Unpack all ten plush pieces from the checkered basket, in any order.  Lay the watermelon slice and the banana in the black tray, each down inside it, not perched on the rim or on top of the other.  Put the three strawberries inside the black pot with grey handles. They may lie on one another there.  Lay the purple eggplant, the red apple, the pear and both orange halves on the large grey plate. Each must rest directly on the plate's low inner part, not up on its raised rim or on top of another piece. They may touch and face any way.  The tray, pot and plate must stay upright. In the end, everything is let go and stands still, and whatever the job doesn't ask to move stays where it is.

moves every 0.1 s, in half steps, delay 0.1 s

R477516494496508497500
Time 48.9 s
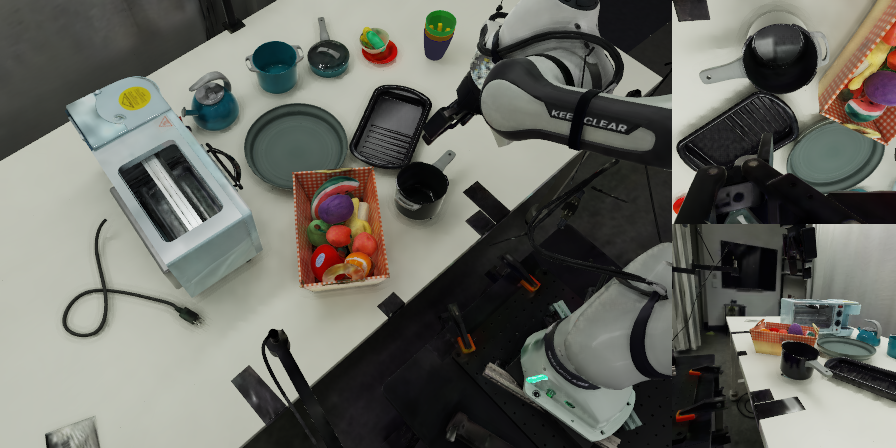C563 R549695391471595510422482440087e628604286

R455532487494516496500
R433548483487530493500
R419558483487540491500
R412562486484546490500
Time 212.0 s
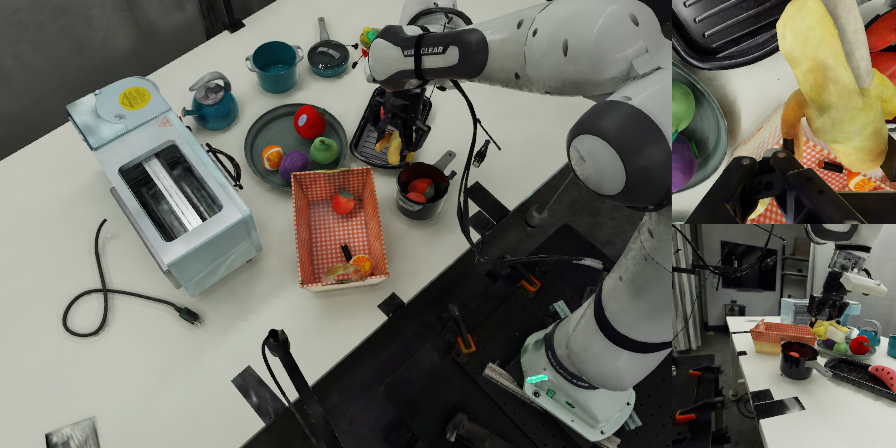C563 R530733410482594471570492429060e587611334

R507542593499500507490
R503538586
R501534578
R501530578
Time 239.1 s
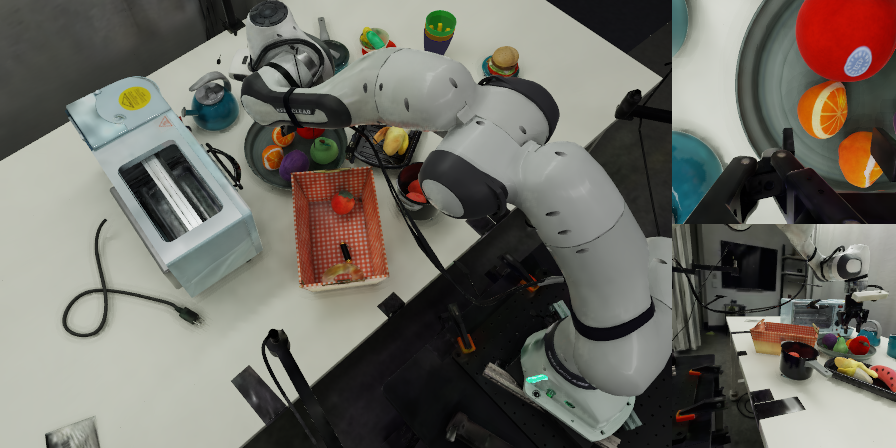C563 R467743434496599510558511419059e554644347

R562436419511452472500
R565440420509452473500
R569446420509452473500
R572448421509452473500
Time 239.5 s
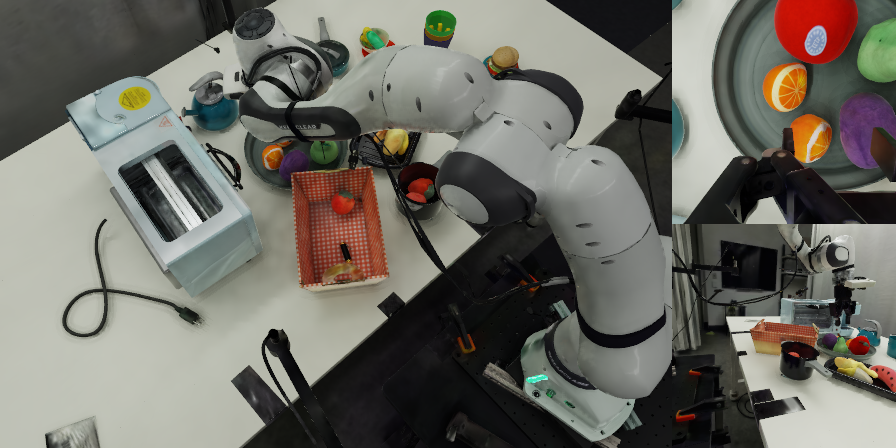C563 R472735421505599516578506438059e557632339

R572454421509452473500
R571456419509452473500
R571462419508452471500
R572464421508454471500
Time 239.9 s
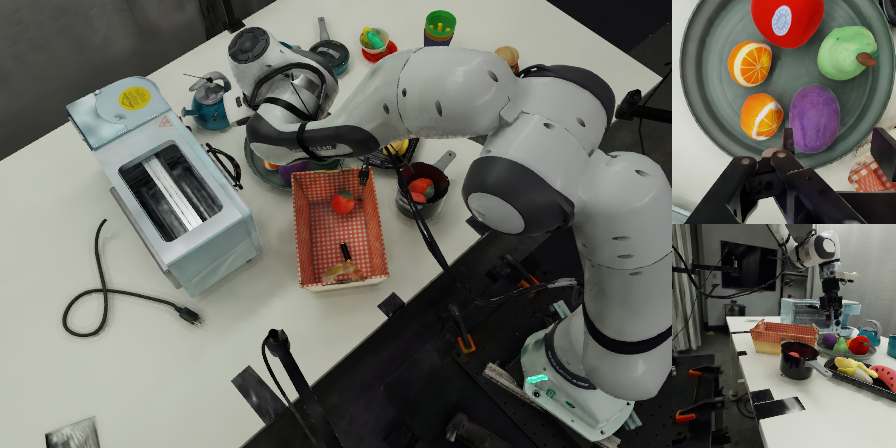C563 R478731411511597521590499456059e561624332

R574470420506456472500
R575474422504458473500
R575482422503468479500
R575488422503476483500
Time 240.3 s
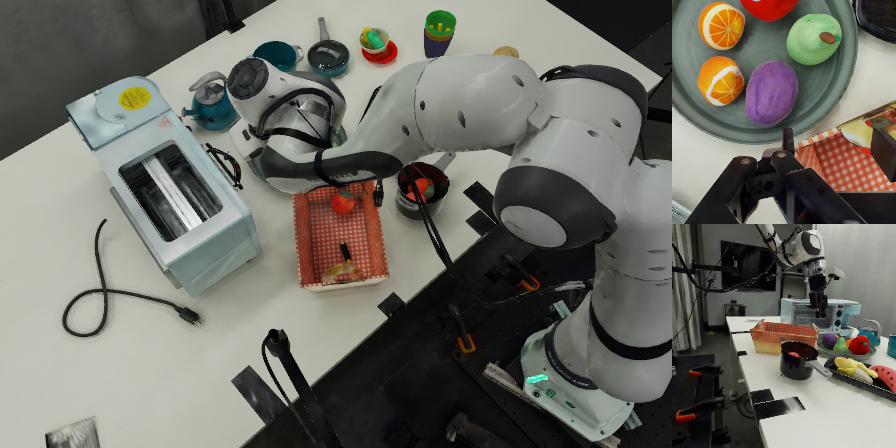C563 R486730398518595526596488476059e567616325

R569496429504486489500
R561500440504492494500
R550502452504496498500
R535498471
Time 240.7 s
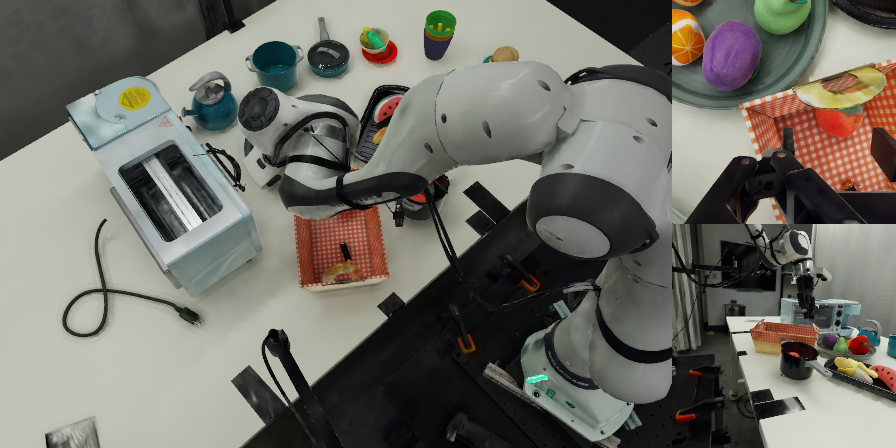C563 R493732388520595526597484481059e572612321

R528498479
R522498486507500501500
R520500487507500501500
R519500488506500499500
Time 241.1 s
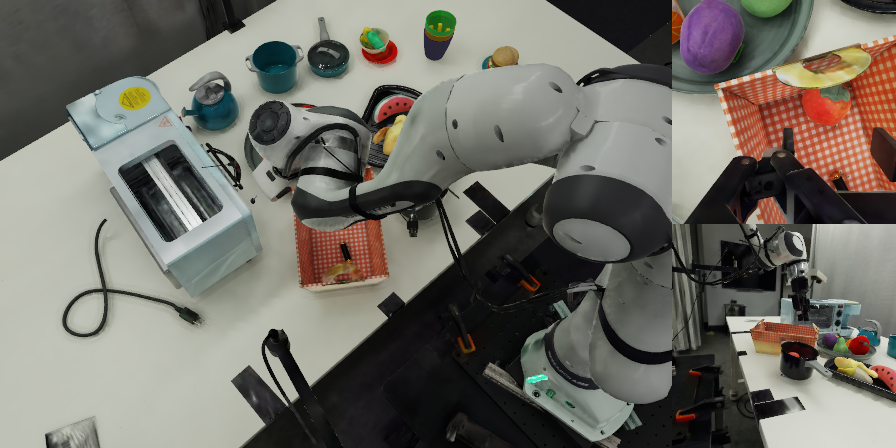C563 R496734385520594526597485481059e574611320

R517498489
R513496491
R512496492505500502500
R511494495505500502500
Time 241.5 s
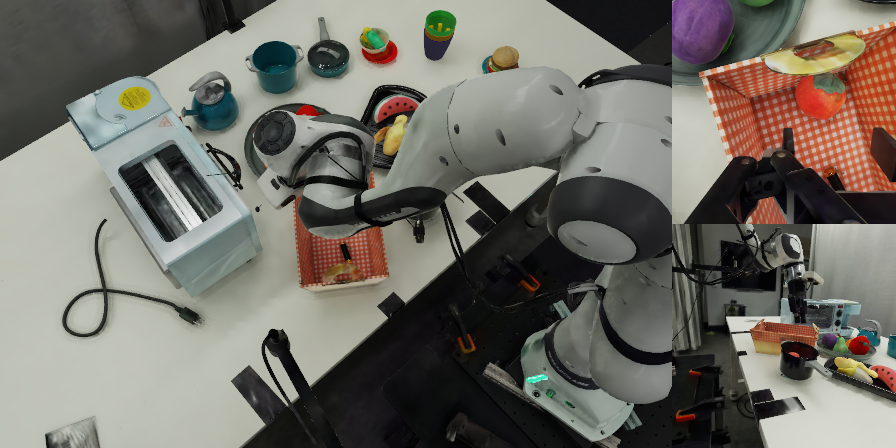C563 R497736383520594526597484481059e574610320

R510490497505500502500
R508486503507502501500
R506484504507502501500
R505484504507500501500
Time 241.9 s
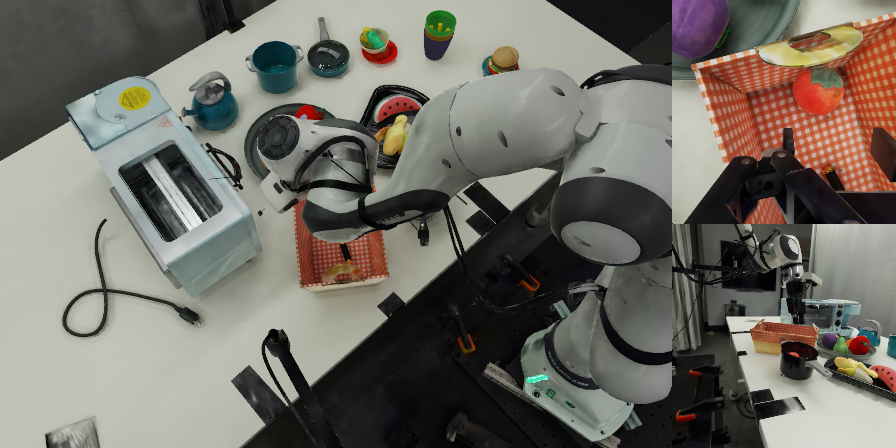C563 R498736382520595526597485481059e575610319

R503484505
R503486505
R502492504
R503496501
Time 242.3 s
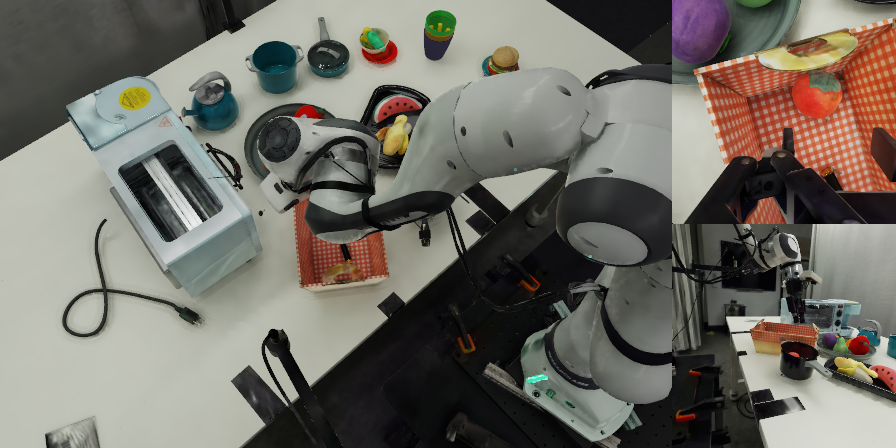C563 R498734382520594528597486481059e576609319

hold
hold
hold
hold
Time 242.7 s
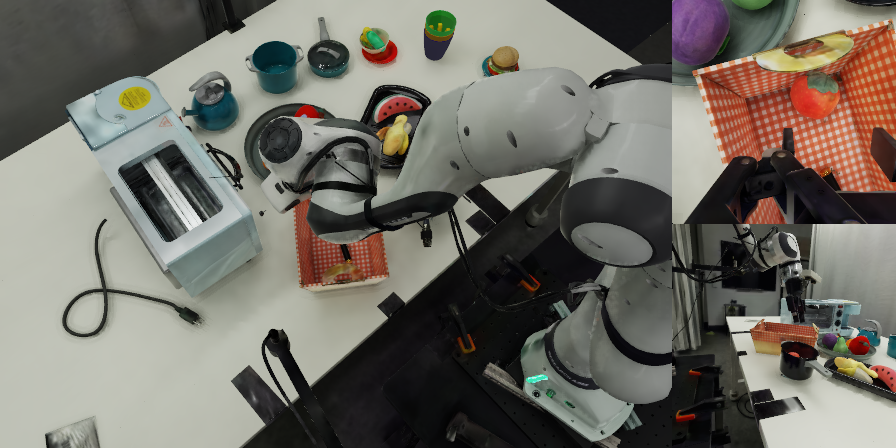C563 R499734382520594529597485481059e576609319

hold
R505530511498502501509
R512558519498502501509
R514568524499502503507
R518586531
R515590533
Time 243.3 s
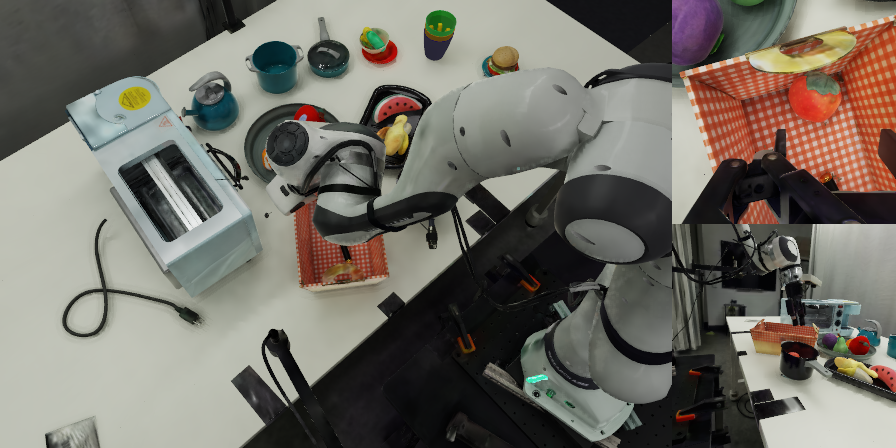C563 R501742384519594528597487480069e574611321

R512586532
R505564527
R504554525
R501546524
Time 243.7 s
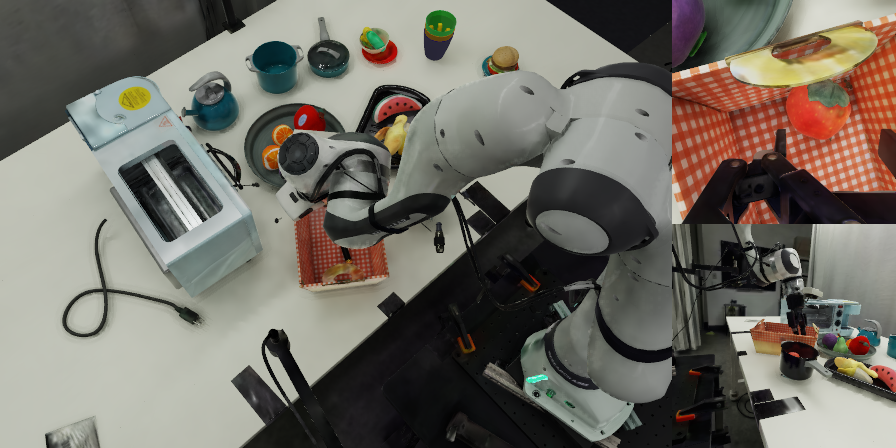C563 R503751386519594527597487480069e571613323

R502542526
R502540526
R501536524
R500534522
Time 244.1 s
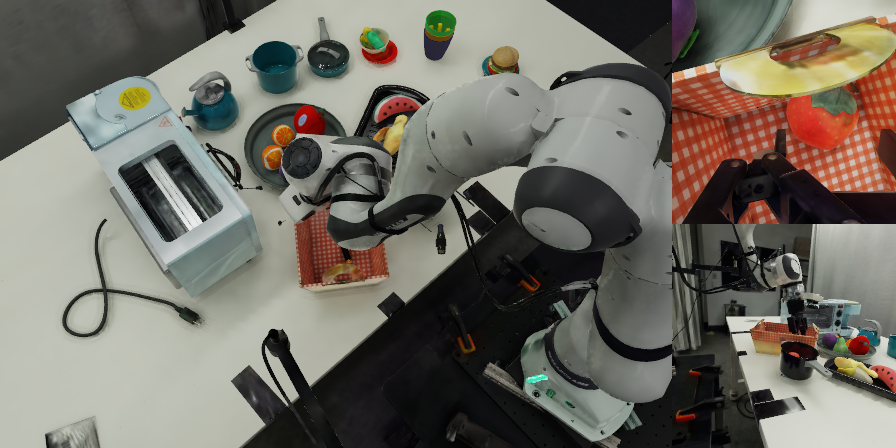C563 R504755387519594527597487480069e568615325

R500532522
R500530522
R499530525
R498526523
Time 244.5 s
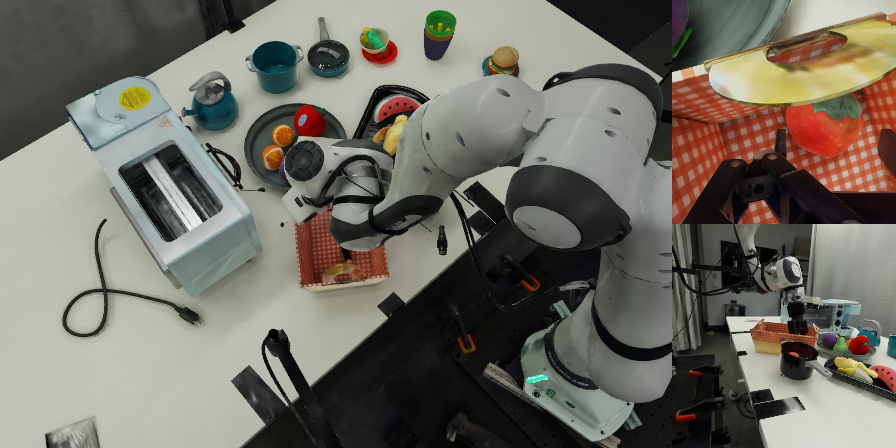C563 R505758387518594527597487480069e567616326

R497520521
R497516520
R494512519
R494510519
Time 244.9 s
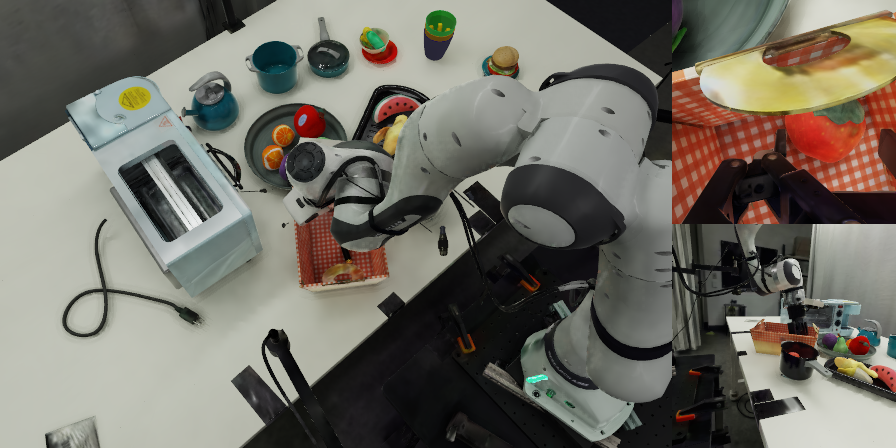C563 R505759388518594527597487480069e566617327

R494510519
R494510519
R494510514
R495506507
R496502502
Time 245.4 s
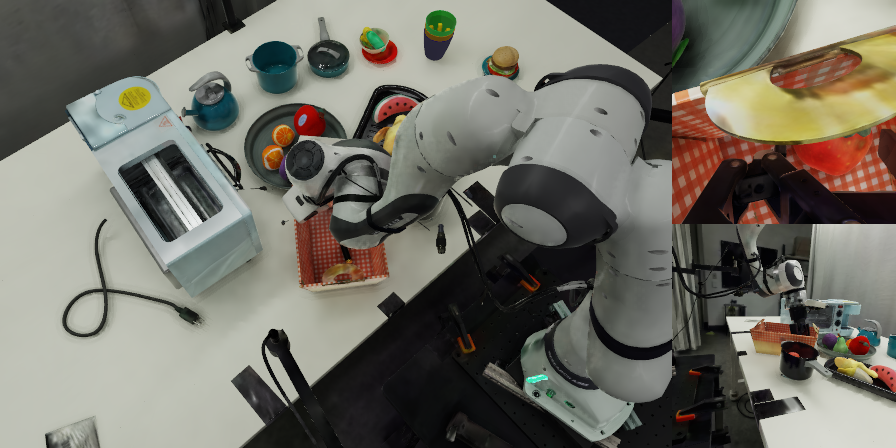C563 R504761390519594528597487480069e565618327

hold
R501496497
R501496497
R503496496
R503496496
R503496496
R503496496
R503496496
R503496496
R504496498
R504496498
R504496498
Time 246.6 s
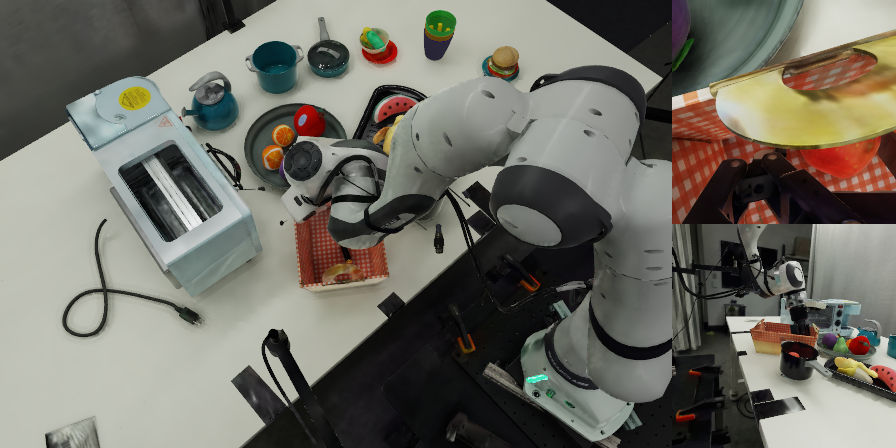C563 R504761390519594528597487480069e565619327

R504496498499500498460
R504498498499500498460
R504498498499500498460
R504498498499500498460
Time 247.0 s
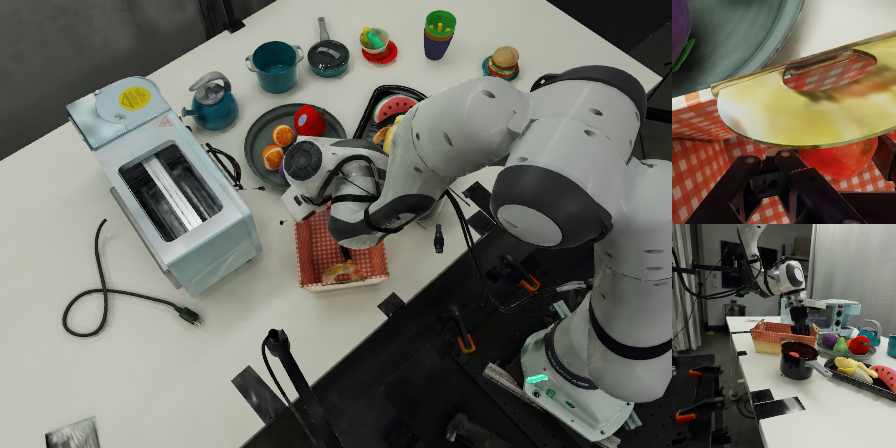C563 R504761390519594528597487480045e565619327

R505498497499500498460
R505500497499500498460
R505500497499500498460
hold
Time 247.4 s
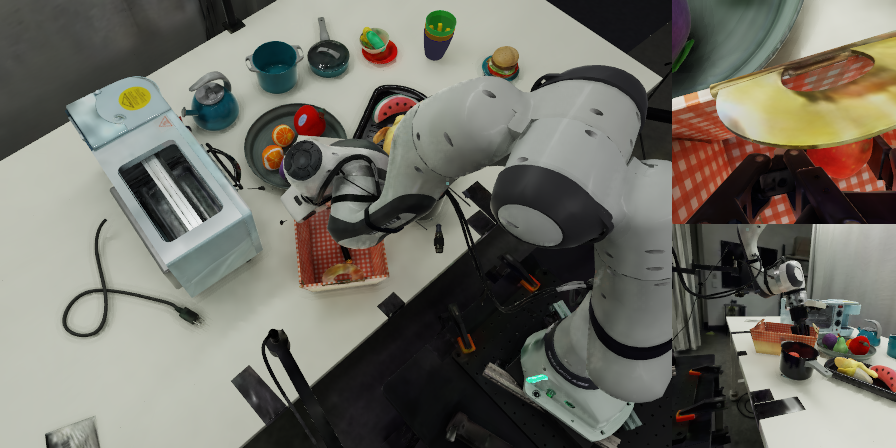C563 R504760390519594528597486480046e565618327

hold
hold
hold
R499468476
R499436453
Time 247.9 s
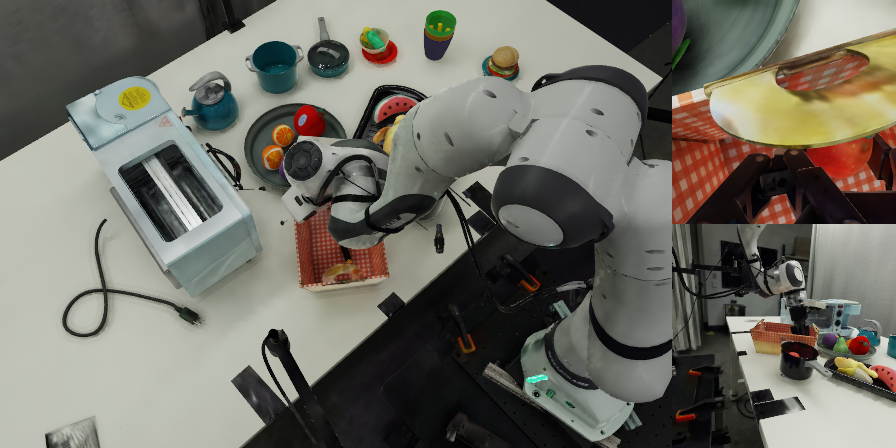C563 R505760390520594528597486480046e566617326

R508402444495496498490
R517380440490494494490
R537372459479492490490
R551374476472488485490
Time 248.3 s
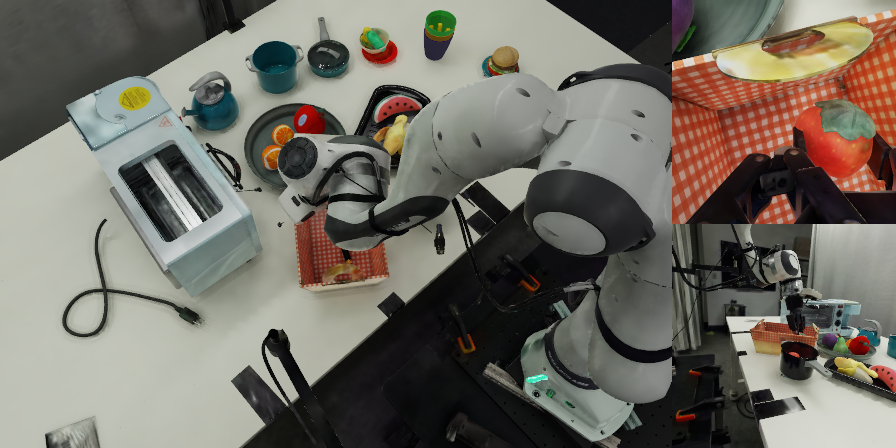C563 R507743383524594525597479484046e575611321

R572392495467486483490
R585410508465484484490
R587436516466484486490
R586458519469486487490
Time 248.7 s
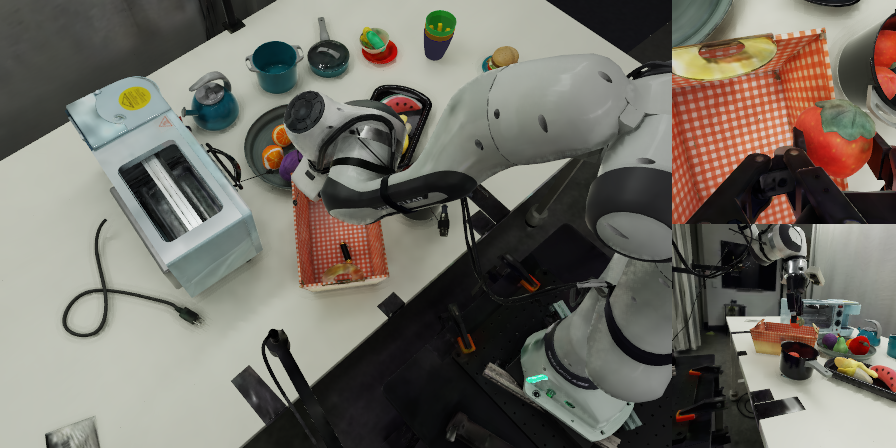C563 R521729384532594512595468496045e585606318

R571474516473488491490
R570484518479492495490
R568490519486496498490
R567492517489498501490
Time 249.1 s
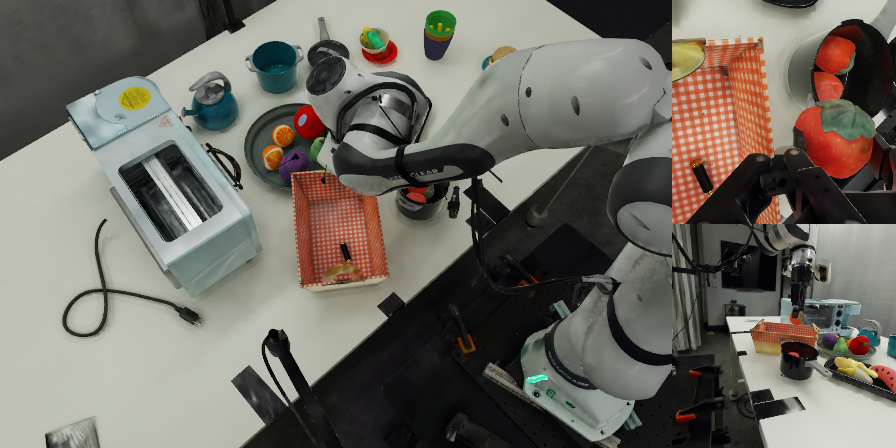C563 R532726387536593506593463503045e589604318

R548494511492500502490
R541494510
R535496511
R531498513
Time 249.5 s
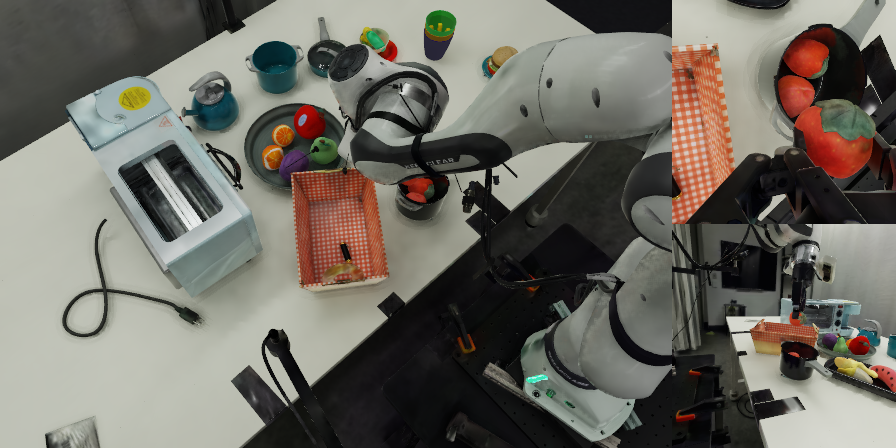C563 R539725388537593503593463505045e593603317

R530498514
R524498517
R520498517
R518498518
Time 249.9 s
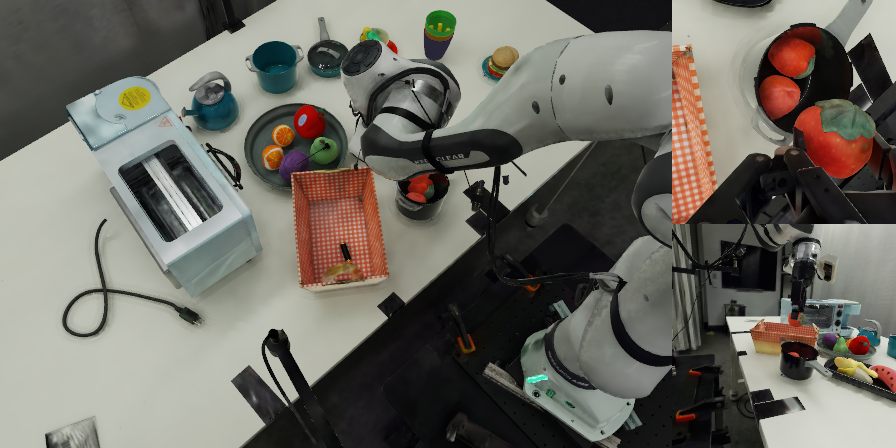C563 R544724389537593501593463504045e595603316

R516498519
R517500520
R514500520
R507500519
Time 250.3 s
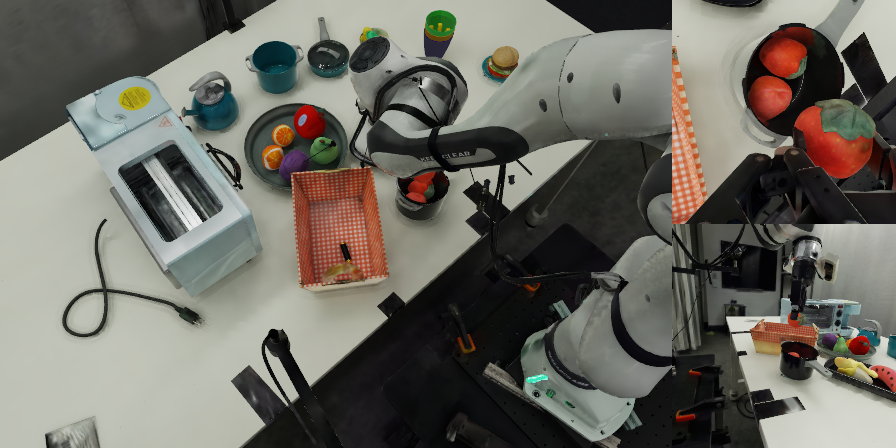C563 R547724389537593500593463504045e596602316

R503500519505498502490
R500500518505498502490
R497500517505498502490
R497502517505498504490
